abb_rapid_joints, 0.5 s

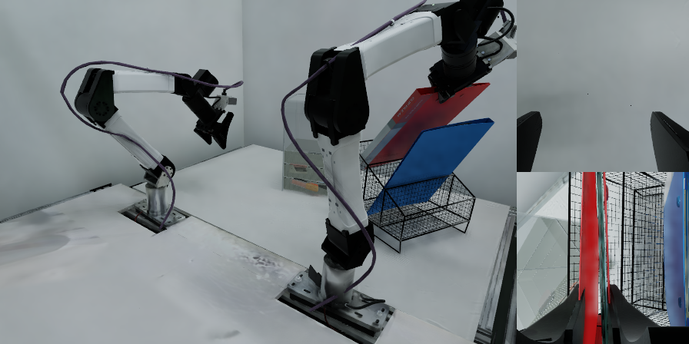R joints -30 76 96 -54 -25 31, 344 -368 392, 86 5 -51, -33 -70 -63, 12. L joints -1 52 47 -44 0 -1, 242 280 182, 65 -6 -76, -9 -100 1, 68. Camera -548 -538 516, 72 58 -37, 63 -78 0
T_ROB_R: MoveAbsJ [-29.6,76.4,96.4,-53.5,-25.2,31.4], vmax, fine, tool0;
T_ROB_R: g_MoveTo 12.5;
T_ROB_L: MoveAbsJ [-1.3,52.2,47.3,-43.8,-0.4,-0.9], vmax, fine, tool0;
T_ROB_L: g_MoveTo 68.2;

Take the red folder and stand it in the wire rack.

T_ROB_R: MoveAbsJ [-24.6,80.6,102.9,-58.5,-18.5,30.0], vmax, fine, tool0;
T_ROB_R: g_MoveTo 0.0;
T_ROB_L: g_MoveTo 68.6;
